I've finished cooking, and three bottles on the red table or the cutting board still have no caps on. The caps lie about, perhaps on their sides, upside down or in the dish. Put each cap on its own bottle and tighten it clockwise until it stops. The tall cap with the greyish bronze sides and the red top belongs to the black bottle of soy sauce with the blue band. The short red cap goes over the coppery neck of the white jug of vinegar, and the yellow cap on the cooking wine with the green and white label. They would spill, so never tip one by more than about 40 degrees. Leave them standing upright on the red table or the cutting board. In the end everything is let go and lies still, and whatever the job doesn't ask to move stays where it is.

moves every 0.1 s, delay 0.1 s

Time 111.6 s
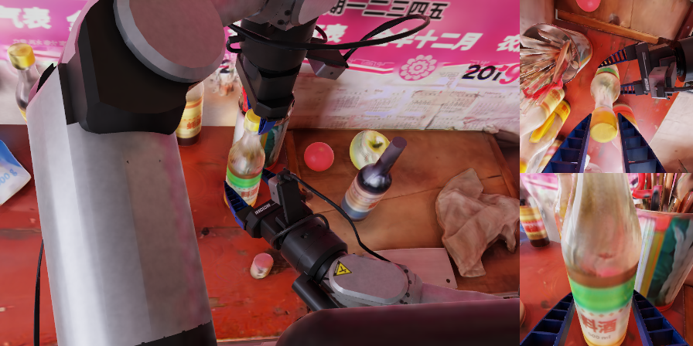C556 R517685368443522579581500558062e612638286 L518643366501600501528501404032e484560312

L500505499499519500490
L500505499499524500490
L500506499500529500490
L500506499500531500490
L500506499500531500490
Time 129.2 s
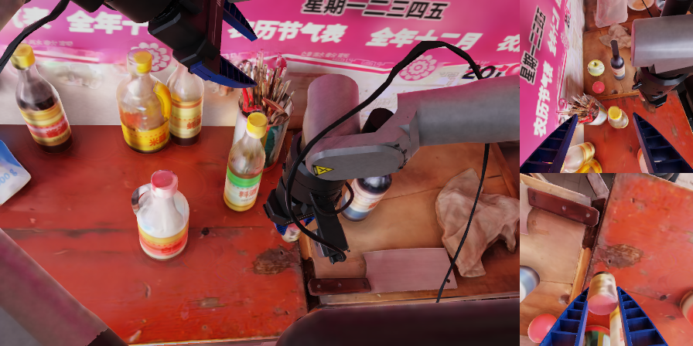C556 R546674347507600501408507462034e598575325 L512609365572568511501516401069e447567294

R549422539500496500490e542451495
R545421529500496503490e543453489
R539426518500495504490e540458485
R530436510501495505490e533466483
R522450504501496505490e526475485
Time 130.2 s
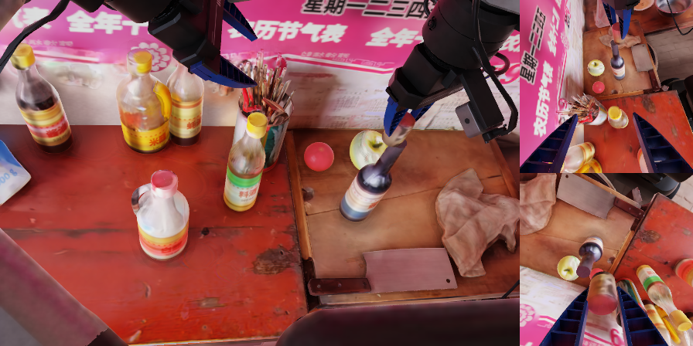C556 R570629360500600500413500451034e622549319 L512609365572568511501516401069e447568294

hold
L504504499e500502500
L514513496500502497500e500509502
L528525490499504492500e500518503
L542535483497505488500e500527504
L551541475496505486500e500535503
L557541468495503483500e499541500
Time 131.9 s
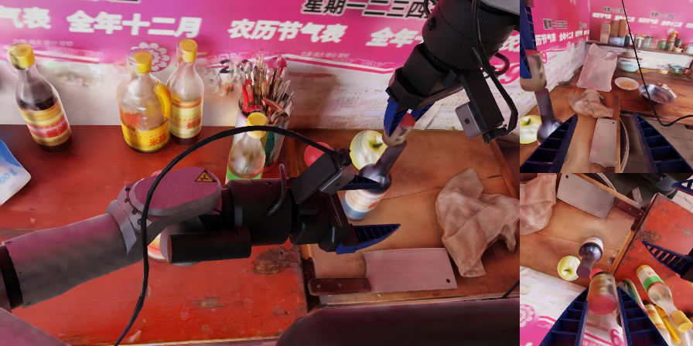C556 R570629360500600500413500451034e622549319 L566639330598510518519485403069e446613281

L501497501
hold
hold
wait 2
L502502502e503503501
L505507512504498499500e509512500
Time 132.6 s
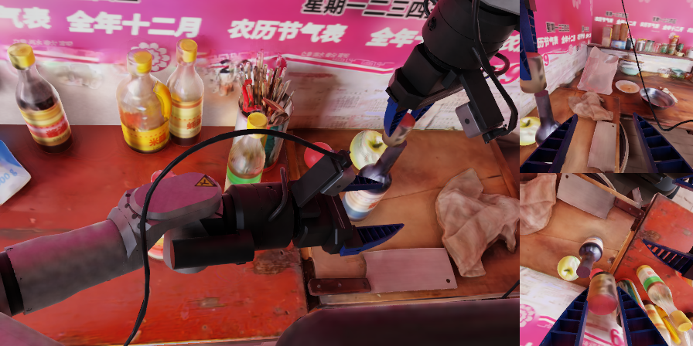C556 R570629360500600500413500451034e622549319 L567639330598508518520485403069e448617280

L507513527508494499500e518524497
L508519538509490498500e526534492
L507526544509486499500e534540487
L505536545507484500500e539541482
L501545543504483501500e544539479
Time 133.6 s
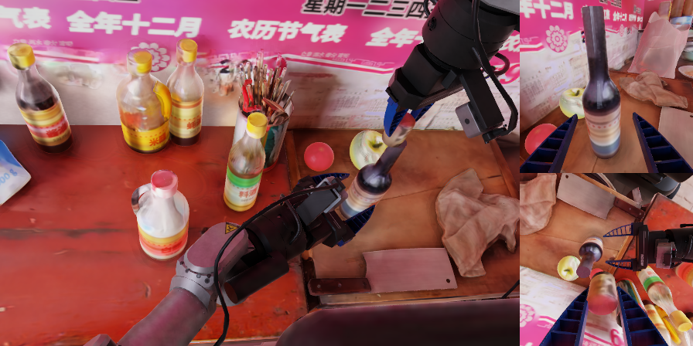C556 R570629360500600500413500451034e622549319 L571678357581511557557501418069e480644266

L498511502498497501500e508503496
L497502503
L497500503
L498499503
L498500503
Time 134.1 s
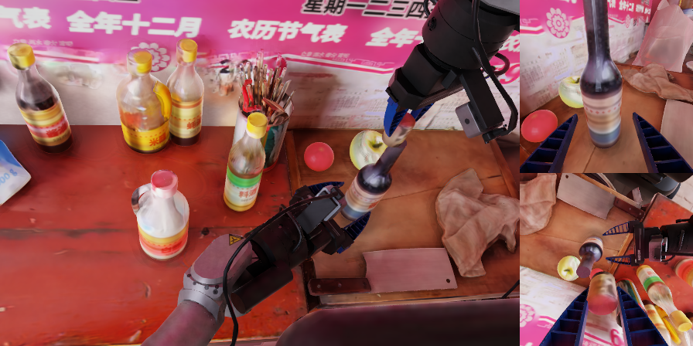C556 R570629360500600500413500451034e622549319 L571681357580513559559500419069e484645264

L497500503
L498500502
hold
hold
hold
R504501503 L503500502500500500515
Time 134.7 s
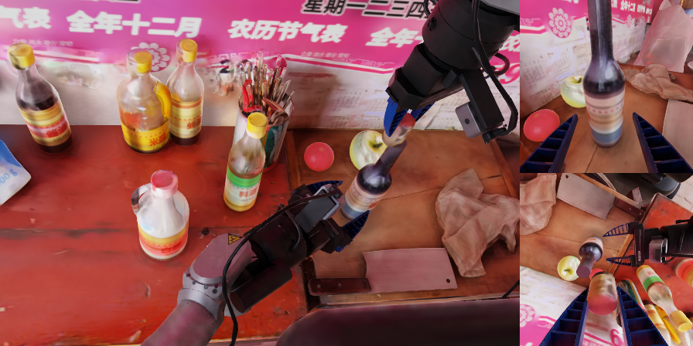C556 R570629360500600500413500451034e623549319 L570681358580513559560500420069e484645264

R509503506 L505501504500500500515
R510504507 L506499505500500499508
R511506507 L506500505
R511507507e500497499 L507500505
R510506506500500499490e499496499 L506500505
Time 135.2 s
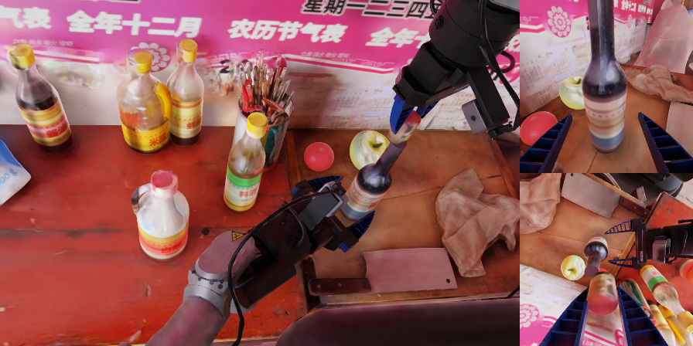C556 R574632362499600499413499450034e624550319 L573682360580512559560499420083e487645266

R509506506 L506500505
R507510505 L507500505e503497509
R506511503 L507499504e501497509
R504511502 L508502501
R502512501 L507503501
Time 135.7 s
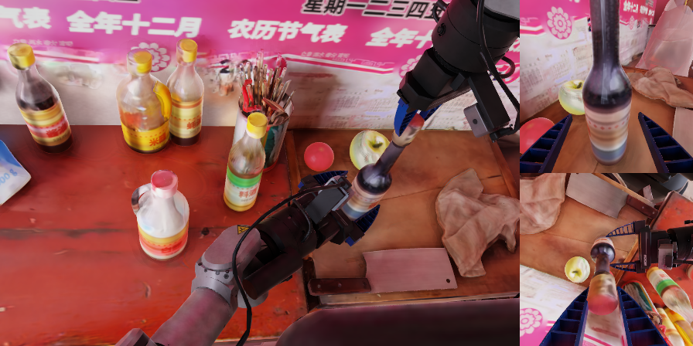C556 R577635365500600500413500450034e624551319 L575682363579512560560500420083e489644270

R501513500 L508501502
R500509499 L505500502
R500508499 L504499503
R500509500 L504499503
R500510499 L505499503
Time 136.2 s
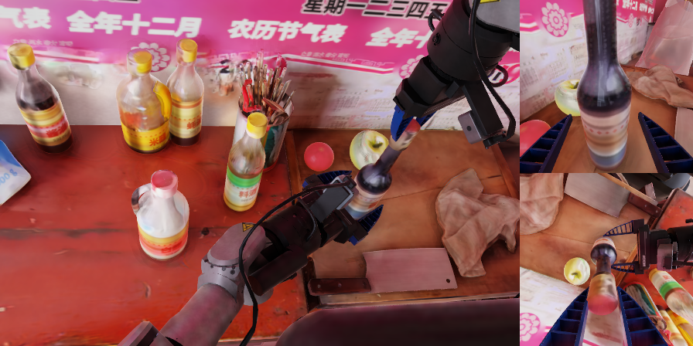C556 R578640365500600500413500450034e624552319 L578682364580512559560500420083e491644271

R500509499 L504500502
R500508499 L504500502
R500508499 L503500502500500500487e499497507
R500507499 L503499502500500500487e498497507
R500506499 L504502499500501501492
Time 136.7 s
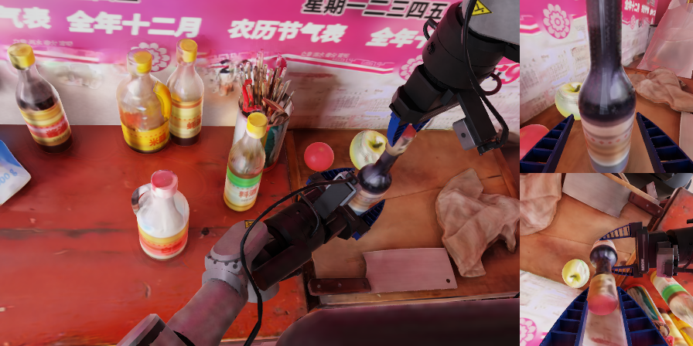C556 R578643365500600500413500451034e624554320 L579682366579512560560499420072e493643273

R500506500 L504502499
R500506500 L504501499
R500505500 L504500500
R500505500 L504500501
R500505500 L503499501
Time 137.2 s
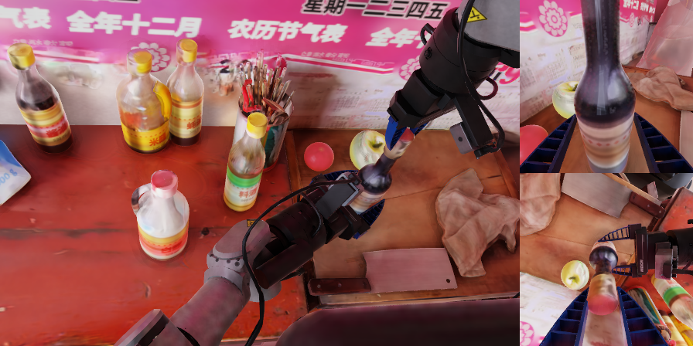C556 R578645365500600500413500450034e624555320 L580683366580512559560500420071e493643274

R500505499 L502499501
R500504499 L502499501
R500504499 L502499501501501500460e497497505
R500505500 L501499501501500500460e496497505
R501506499 L501502499500501501460
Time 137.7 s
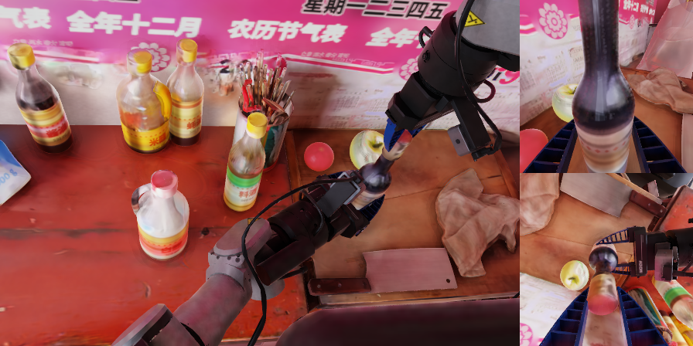C556 R577646365500600501413500450034e624555320 L580682367579511560560500420058e494642276

R501506499 L501502498500501501460
R500505499 L500502498500501501460
R499504499
R500504499
R500504499
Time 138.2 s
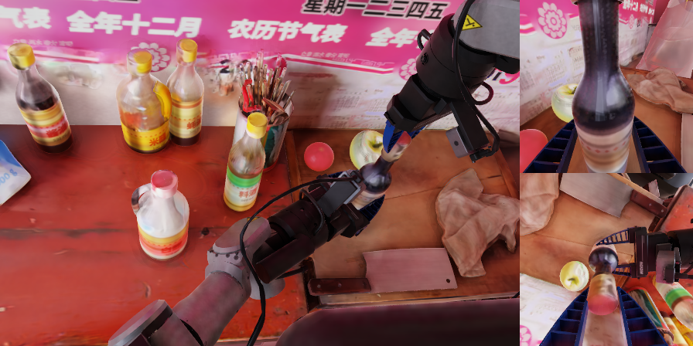C556 R578647365500600500413500450034e624556320 L580682366580512559560500420058e493642276

R500504499
R500504499
R501504499
R501504499
R501504499
R501504499
R501504499
R501504499
R501504499
R501504499
R501504499
R501504499500509499490
R501505499500517499490
R501506499500518499490
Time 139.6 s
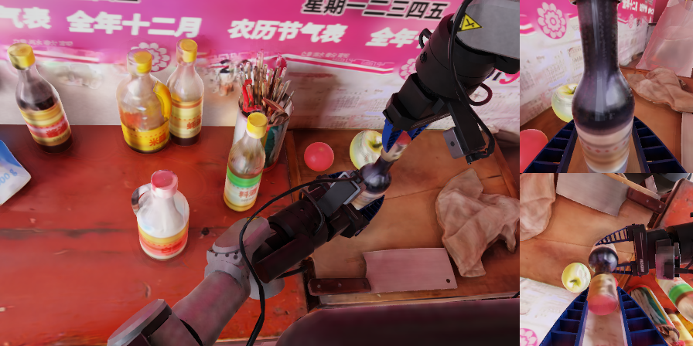C556 R577647365500600501407501463034e623555321 L580682366580512559559500420058e493642277

R501506499500518499490
R501506499500532499490
R502507499500547500490e498505502
R502507498500550500490e499506503
R502505498500549500490
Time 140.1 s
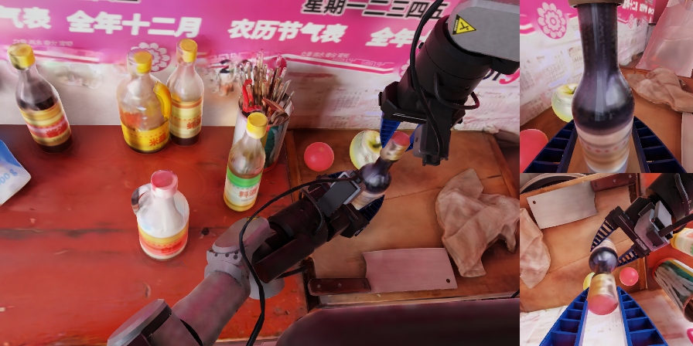C556 R578648365501600501405500532034e622555321 L580682366580512559559500420058e493642277

R501503498500550500490
R501502499500550499490
R501501499500550499490
R501501499500550500490e498505502
R501501500500527500490e502507502
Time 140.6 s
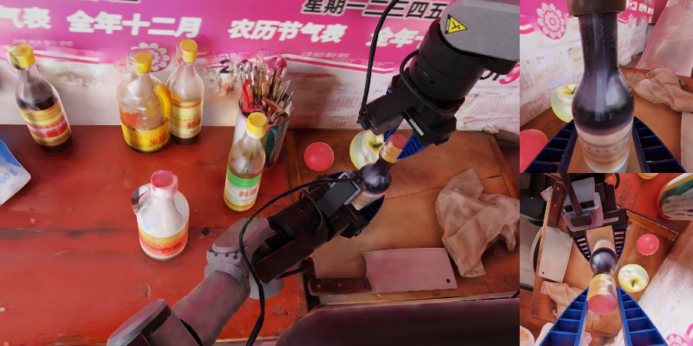C556 R578649364501600501473500596034e620554321 L580682366580512559559501419058e493642277

R500501500500505500490
hold
hold
R500501499500509500490
R501501499500517500490
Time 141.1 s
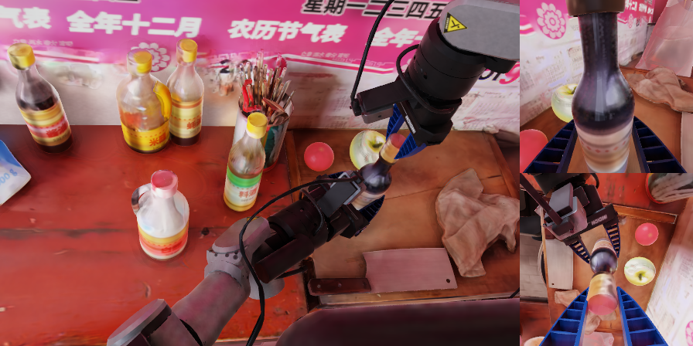C556 R578649365501600501483500599034e620556322 L580682366580512559559500419058e493642277

R501501499500533500490
R500501499500547500490
R500501499500528499490e500504501
R501501500500505499490e502505501
hold
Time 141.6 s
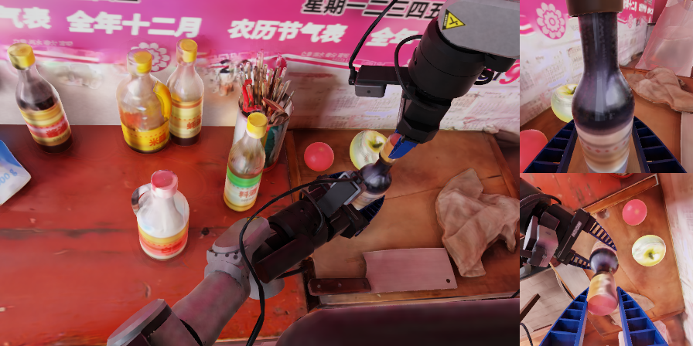C556 R578649364502600500531499595034e619556322 L581682366580512559559500419058e493642277

hold
hold
R500501500500509500490
R500501499500517500490
R500500499500516500490
R500500500500514500490
